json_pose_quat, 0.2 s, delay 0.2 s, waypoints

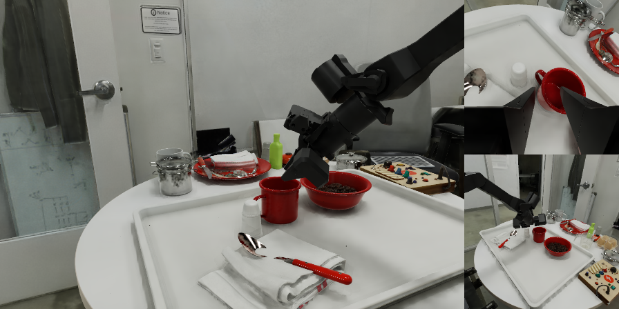R 505 106 130, 61 36 -70, 67 -71 21, 33. Camera 47 473 321, 85 -45 -26, -47 -88 -3
{"arm": {"position": [0.505, 0.106, 0.130], "rotation": [0.044, -0.842, -0.379, -0.382], "gripper": 0.033}}

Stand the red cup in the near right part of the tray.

{"arm": {"position": [0.516, 0.113, 0.105], "gripper": 0.035}}
